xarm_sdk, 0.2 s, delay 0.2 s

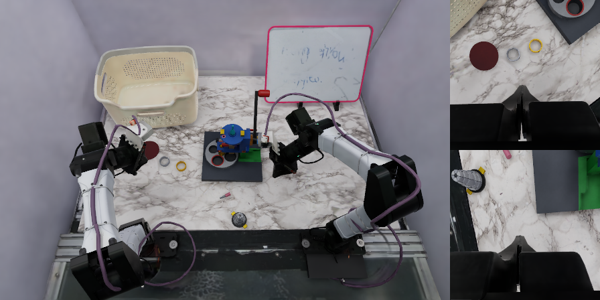R 212 -123 104, -14 64 -76, 96 -11 -26, 0. L 233 297 176, 58 -46 -67, -62 -79 0, 0. Camera -168 55 940, 49 -1 -87, -1 -100 1
right.set_servo_cartesian([211.9, -122.9, 103.6, -160.7, -36.8, 71.6])
right.set_gripper_position(0)
left.set_servo_cartesian([233.5, 296.5, 175.9, 179.8, -47.8, -37.9])
left.set_gripper_position(0)

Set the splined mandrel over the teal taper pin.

right.set_servo_cartesian([187.7, -100.6, 110.8, -164.0, -39.2, 96.2])
left.set_servo_cartesian([233.4, 296.4, 175.8, 179.7, -47.8, -37.9])
